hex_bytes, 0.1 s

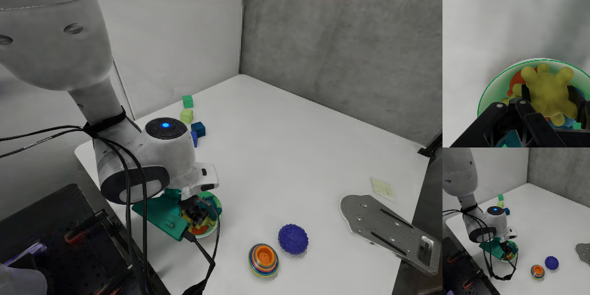R -88 556 279, 1 100 1, -85 0 52, 45. Camera 650, 1 69 72, 100 -1 0

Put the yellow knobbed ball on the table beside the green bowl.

801805779800800800F2B
